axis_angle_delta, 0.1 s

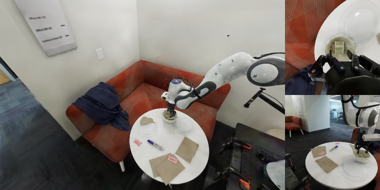R 656 -142 71, 2 0 -100, -72 69 -1, 65. Camera 455 499 867, 45 -60 -66, -82 -57 -4

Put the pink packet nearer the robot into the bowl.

position: -2.3 3.0 4.8; rotation: 0.06 0.24 -0.97 5.1; gripper: 6.5
